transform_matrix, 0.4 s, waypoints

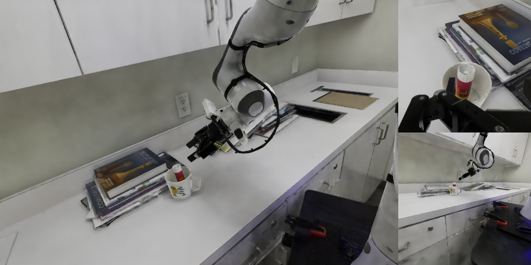R 560 -114 153, 70 52 -49, 60 -80 0, 88. Camera 152 380 534, 52 -74 -43, -85 -51 -14
matrix: 0.396 0.595 0.699 0.560 0.295 -0.803 0.517 -0.114 0.870 0.001 -0.493 0.153; gripper: 0.088

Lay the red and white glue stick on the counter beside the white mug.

matrix: 0.461 0.537 0.706 0.563 0.204 -0.839 0.505 -0.076 0.864 -0.089 -0.496 0.121; gripper: 0.072
